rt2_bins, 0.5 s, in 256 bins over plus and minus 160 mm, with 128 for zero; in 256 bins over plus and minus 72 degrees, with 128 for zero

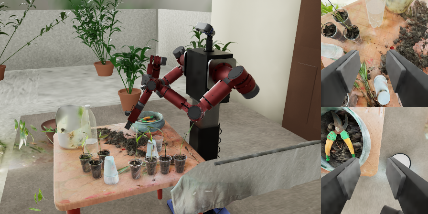R 333 -317 210, 17 2 -99, 9 -100 0, 40. L 598 199 219, 44 -23 -87, -46 -89 0, 39. Camera 945 1678 879, -32 -88 -34, -94 34 0

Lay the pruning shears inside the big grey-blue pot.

1 128 128 128 128 128 128 128 128 128 128 128 128 128 134
